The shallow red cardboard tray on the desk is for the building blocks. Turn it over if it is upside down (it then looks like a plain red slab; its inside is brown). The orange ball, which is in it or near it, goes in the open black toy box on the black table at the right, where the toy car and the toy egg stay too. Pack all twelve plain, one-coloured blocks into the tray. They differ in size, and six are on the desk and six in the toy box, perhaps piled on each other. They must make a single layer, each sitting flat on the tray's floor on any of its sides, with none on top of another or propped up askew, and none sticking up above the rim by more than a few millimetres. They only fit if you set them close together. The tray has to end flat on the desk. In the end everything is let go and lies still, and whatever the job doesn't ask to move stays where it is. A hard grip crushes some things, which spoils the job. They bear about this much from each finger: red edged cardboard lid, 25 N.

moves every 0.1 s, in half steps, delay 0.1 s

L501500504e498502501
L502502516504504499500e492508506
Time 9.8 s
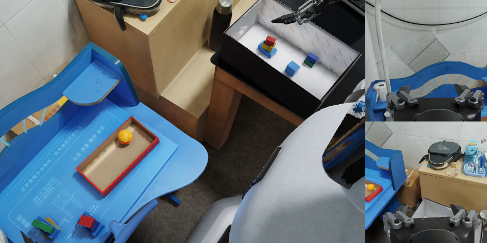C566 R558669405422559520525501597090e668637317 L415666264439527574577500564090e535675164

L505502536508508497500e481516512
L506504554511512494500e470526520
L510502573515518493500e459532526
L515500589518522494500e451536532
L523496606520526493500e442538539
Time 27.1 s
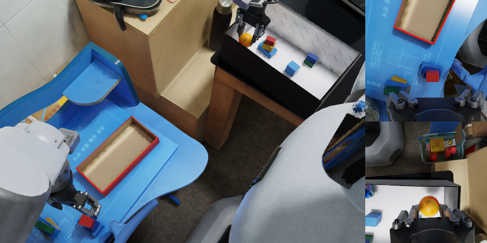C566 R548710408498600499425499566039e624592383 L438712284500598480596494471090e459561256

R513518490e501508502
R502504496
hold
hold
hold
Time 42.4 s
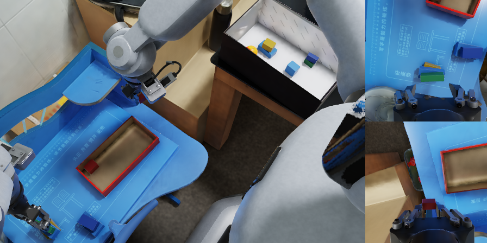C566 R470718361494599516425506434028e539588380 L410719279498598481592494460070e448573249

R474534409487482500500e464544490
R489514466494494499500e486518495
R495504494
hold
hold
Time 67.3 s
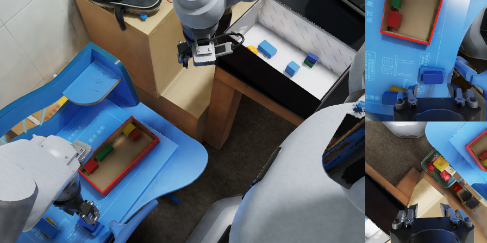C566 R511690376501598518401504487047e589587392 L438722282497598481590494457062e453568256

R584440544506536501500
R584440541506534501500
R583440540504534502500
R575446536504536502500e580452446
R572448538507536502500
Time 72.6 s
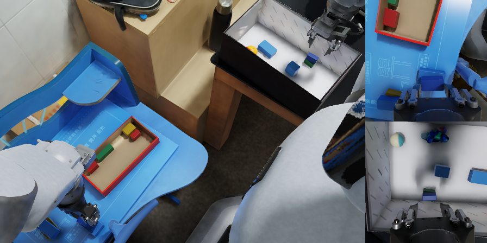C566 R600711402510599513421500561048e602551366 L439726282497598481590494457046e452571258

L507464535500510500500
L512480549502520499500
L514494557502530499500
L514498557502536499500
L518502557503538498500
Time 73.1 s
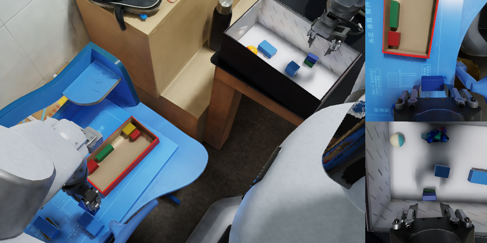C566 R600711402510599513421500561048e602551366 L441720292495598482582494443046e457567261

L517504555503538498500e494516509
L517504555502538499500e486522501
L521504557503536498500
L522502559503538498500
L518502557502538499500e493520510
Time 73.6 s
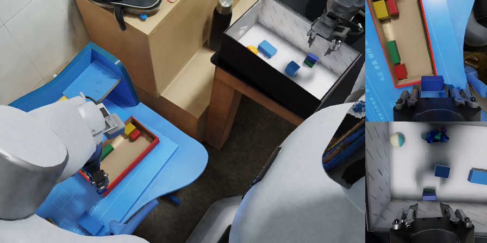C566 R600711402510599513421500561048e602551366 L445721306491599487557494418046e457570266

L517504555502538499500e484526502
L521506557503536498500
L518504554503536498500
L516502551502536499500e489524506
L511502537502538499500e478526491
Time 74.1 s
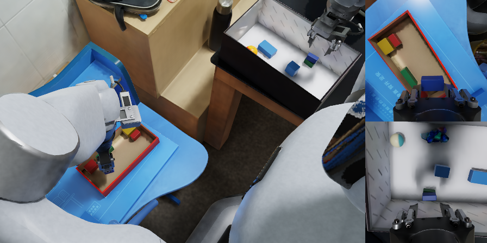C566 R600711402510599513421500561048e602551366 L449722319488599492528495404046e458574271

L514504532504536495500
L507504520500536497500
L503502518502536499500e482516486
L503502513502538499500e472522473
L509504511502536496500
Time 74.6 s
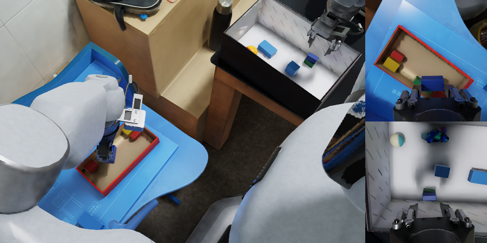C566 R600711402510599513421500561048e602551366 L451722326487599498489497401046e454578269

L511504511503536498500
L507504512502536499500e480518480
L504502509502538499500e473526475
L508504514502536496500
L508502514502536499500
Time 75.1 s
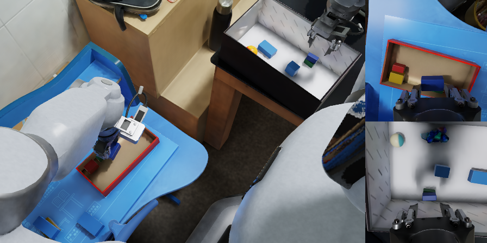C566 R600711402510599513421500561048e602551366 L452723329489599504458498409046e450582265

L504504515502536499500e482522483
L502504509502530499500e476528475
L504504509503522498500
L506500508502512499500
hold
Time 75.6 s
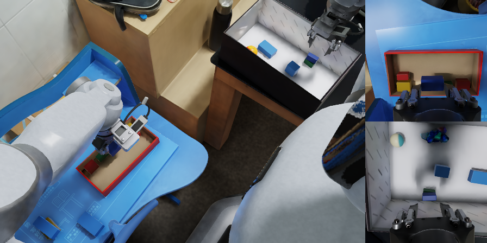C566 R600711402510599513421500561048e602551366 L454724332492599508433501426046e447586262

Le495508494
Le495508494
hold
hold
hold
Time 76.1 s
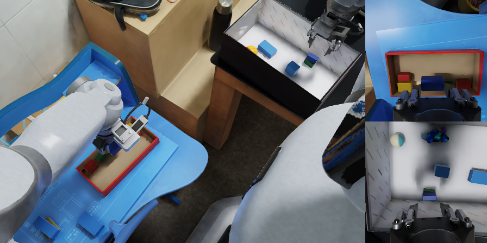C566 R600711402510599513421500561048e602551366 L454724332492599508433501426046e446587261

R500508500 L497510500
R497516500 L497522500
R496522501 L502530499
R496524501 L502532499e483544491
R496522501 L502526499e481544485
R496520501 L504524499
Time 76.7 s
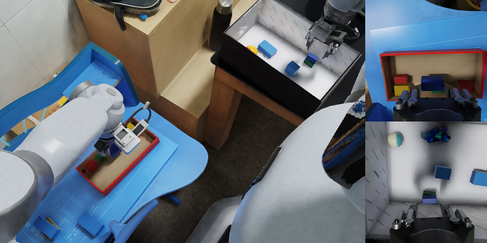C566 R600716401511599513421500561048e603554369 L453730332492599508432500427046e444592261

R497518502 L504526502
R498514501 L503522500
R498510501 L502518499e490530490
R498510501 L500514500e487532487
R498506501501500502478 L504510499500498497514
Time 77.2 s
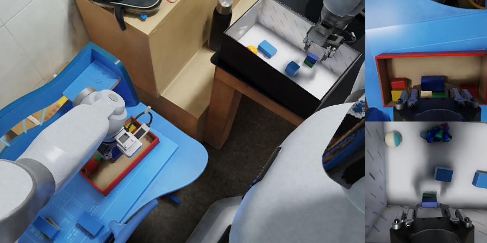C566 R600719402511599513421500561048e604557372 L454735332492599508432500426046e442598261

R498502501501500502478 L503502500500500500507
R500502500500500500485
R497502500500500500494
R497500500500500500494
R499500498500500500494
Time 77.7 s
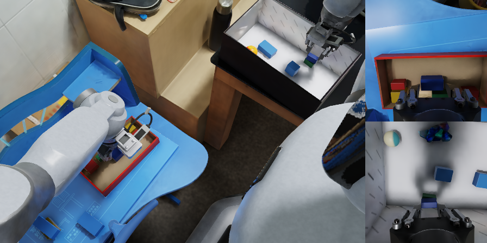C566 R600720402510599513421500561032e604558372 L454735332492599508433500426054e442600260

R499494498500500500504 L500492500
R499486498 L500486500
R500470500 L498470501
R502458499 L498458501e495486476
R491448494 L492446499e493480468
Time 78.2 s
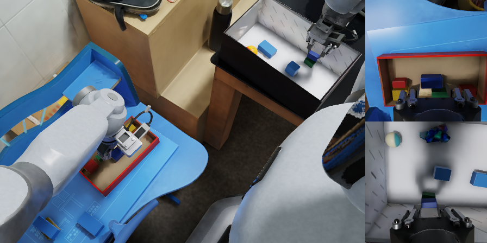C566 R600715402510599514421500561032e603554369 L454732332491599508432500426054e441598258

R480444490 L491442494
R452442476 L483440485502490499528
R427442467 L478440474500480500528
R412444461500494500500 L473440468498470501519
R412444461500490500500 L473440468498464501505
